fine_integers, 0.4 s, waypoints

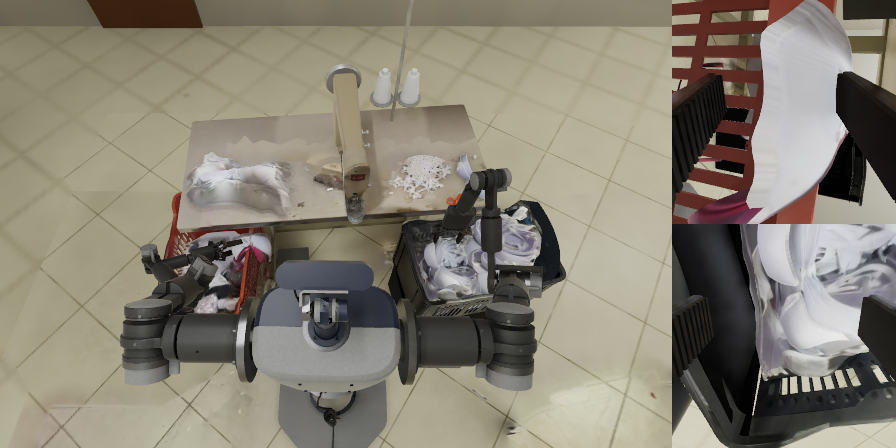R 438 -409 -11, -8 3 -100, 0 -100 -3, 74. L 504 397 -202, 45 -83 -33, 14 -29 94, 58. Camera -177 -26 1200, 49 1 -87, 1 -100 -1
43788,-40851,-1106,-31067,38,1256,7384,50419,39727,-20179,18636,4554,3406,5793

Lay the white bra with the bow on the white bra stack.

43966,-40751,-1006,-31067,38,1256,7384,49841,39743,-15872,17778,4340,3570,5075
